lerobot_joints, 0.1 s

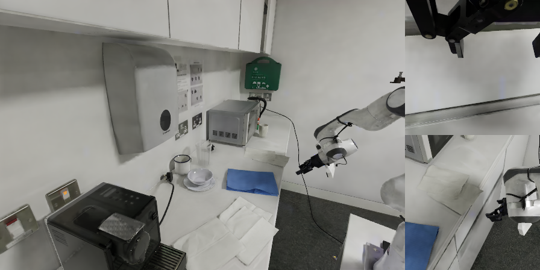R joints -84 32 37 -123 72 160 -126, 464 -424 -66, 69 6 -72, 8 -100 0, 87. Camera 226 789 591, 60 -71 -36, -76 -64 -1
{"j1.pos": -83.8, "j2.pos": 31.8, "j3.pos": 37.1, "j4.pos": -123.2, "j5.pos": 72.5, "j6.pos": 160.2, "j7.pos": -125.8, "grip.pos": 99}

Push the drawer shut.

{"done": true}
